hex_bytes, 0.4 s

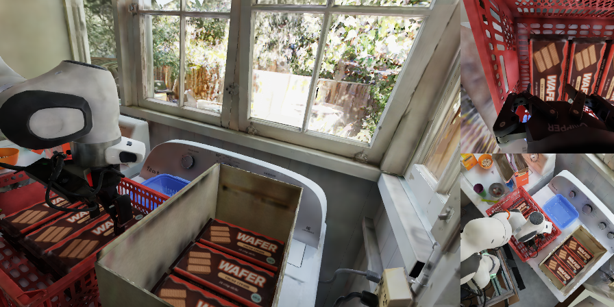R -244 380 416, 0 100 0, -86 -1 50, 88. Camera 482, 4 38 92, 99 -11 0

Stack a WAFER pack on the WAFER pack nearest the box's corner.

80A7E580380C7FF7F7000
